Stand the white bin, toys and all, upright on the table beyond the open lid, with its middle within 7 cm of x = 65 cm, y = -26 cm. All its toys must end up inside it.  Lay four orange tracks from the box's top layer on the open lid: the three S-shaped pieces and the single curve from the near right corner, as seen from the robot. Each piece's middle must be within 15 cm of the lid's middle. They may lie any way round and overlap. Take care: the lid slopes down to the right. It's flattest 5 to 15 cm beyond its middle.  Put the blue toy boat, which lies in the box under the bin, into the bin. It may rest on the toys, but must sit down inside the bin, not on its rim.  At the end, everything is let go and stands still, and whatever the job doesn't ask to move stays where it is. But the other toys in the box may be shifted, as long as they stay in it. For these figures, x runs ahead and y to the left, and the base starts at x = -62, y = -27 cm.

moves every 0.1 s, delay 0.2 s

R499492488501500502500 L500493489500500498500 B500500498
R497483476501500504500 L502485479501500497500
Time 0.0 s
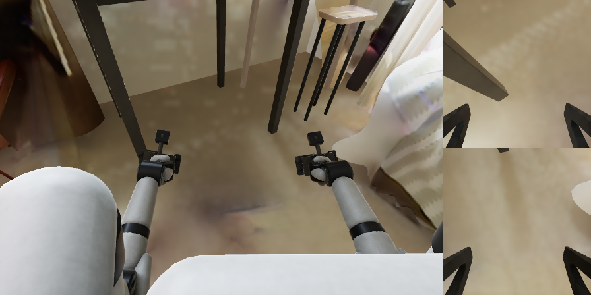C545 R581652389512566574598478503089e572601270 L442650390488563576598521499089e451601269

R498481468501500504500 L500482472501500496500
R499487464499500504500 L498485469500500496500
R497487464499500505500 L499484469500500496500
R498491476500500503500 L501489480
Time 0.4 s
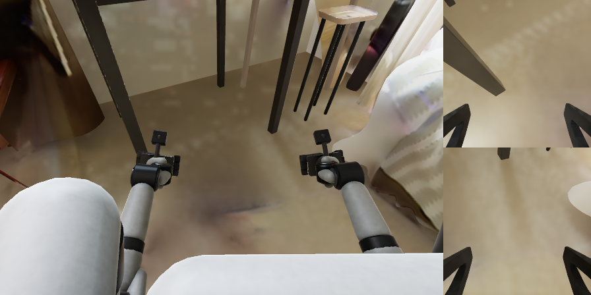C545 R580643380509564576599483502089e573603261 L442644380490563577599516500089e450604261

R497491476500500503500 L501489480500501497500e504505480
R496487471500500505500e494505472 L502486475500501496500e504505476
R496482467501500505500e494505468 L500480471501500496500
R495491476500500504500 L503489479500500496500
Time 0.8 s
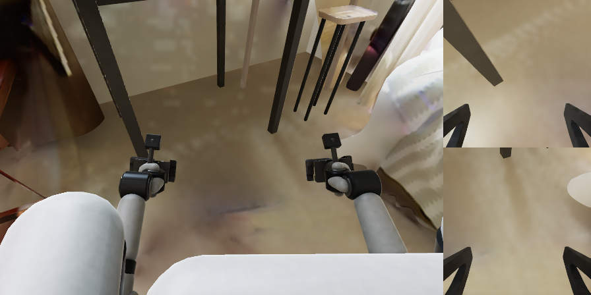C545 R580636370507563577599488501089e573605251 L442637371493563577599512500089e450605251

R494485469500500506500 L502484472500500496500
R496472459501500507500 L503475461500500494500
R495460462501500506500 L502463461501500494500
R496465473499496507500 L504464466501501493500
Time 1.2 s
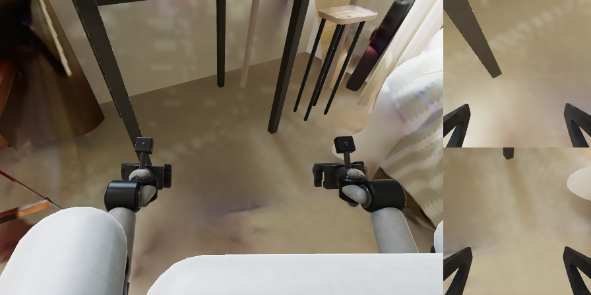C545 R580626357503562579600495499089e577602241 L442629358496563578600505501089e447604241

R502475482499499502500e565440486 L499477481
R502483488499501497500e523459492 L498489491e478462491
R496481492498498501500 L503478493e493468495
R497480494499500500500 L501479495
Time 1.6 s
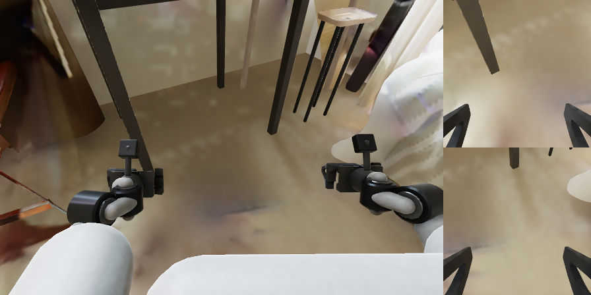C545 R583621348500561579600499501089e597594231 L446625347499561579600499502089e439597229

R501466499501499501500 L501468494
R495474496500501501500 L501474497e496466496
R502466501501499500500 L500466499
R496474497500501500500 L500473501
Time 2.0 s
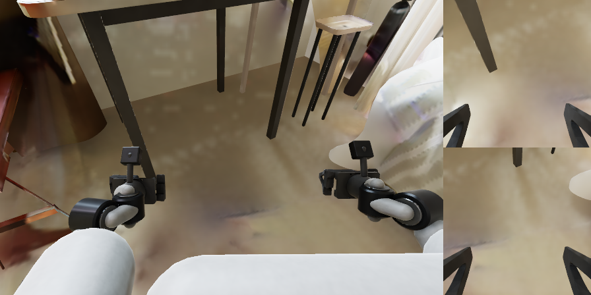C545 R586623350496562578600500504089e603594233 L450627345499562578600499503089e443597227

R500466500500499501500 L502467500
R496474498500501500500 L501475500e508474499
R502465501501500500500 L502468500
R496474498500501500500 L502474501
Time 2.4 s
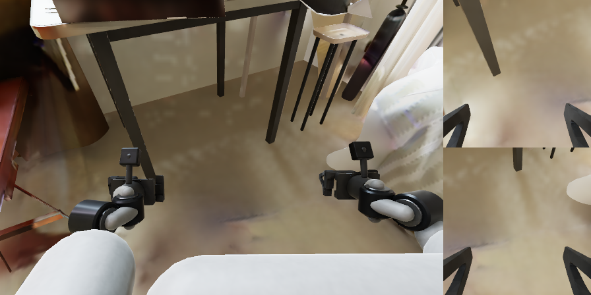C546 R584623349499562578600500502089e598593232 L447628348499562578600500500089e437597229

R502465501501499500500 L503466501
R497473498500501500500 L502474501e509475500
R501465502501500500500 L502468501e510476501
R495474499500501500500 L502474501
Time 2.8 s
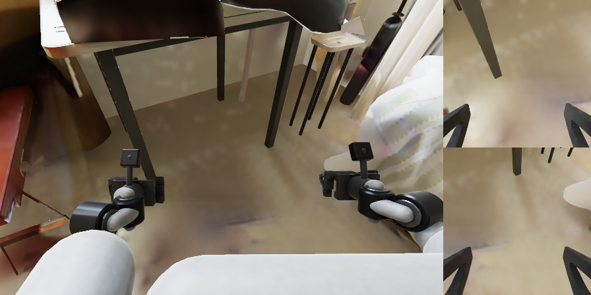C546 R584623347499562578600499502089e598593230 L446628344499562578600500501089e440597226

R501465501501500501500 L503466501
R497473498500501500500 L503474501
R501466501500499500500 L502468501e509475501
R497475498500501500500 L502475501e512476500
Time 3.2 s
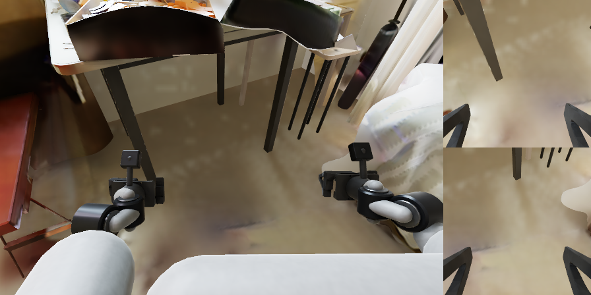C546 R583625344499562578600499502089e597595226 L446631342499562578600500501089e442601223

R501466500501500500500 L503466502
R496475498500501500500 L503474502
R501465501501500500500 L502466501
R497474499500501501500 L503475501e508474500
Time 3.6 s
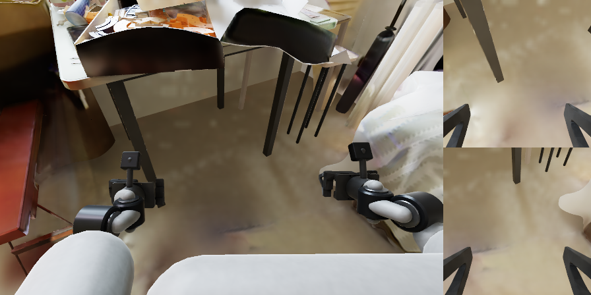C545 R584622345500562578600499501089e598592228 L447628344499562578600500501089e445599225

R501465501500499500500 L503467501e510475502
R497475498500501500500 L502474502
R502466501501500500500 L504466502
R497474499500501500500 L503474501
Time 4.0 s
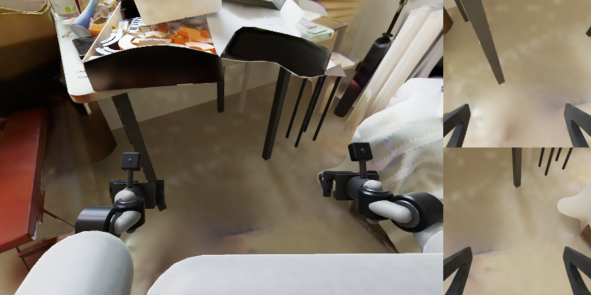C545 R582623346499562578600499502089e596593229 L445631344499562578600500501089e445601224

R501466501500499500500 L502467501e508474502
R496474498500500501500 L502474501e509475501
R501466501500499500500 L502466502
R497475498500501500500 L503474502
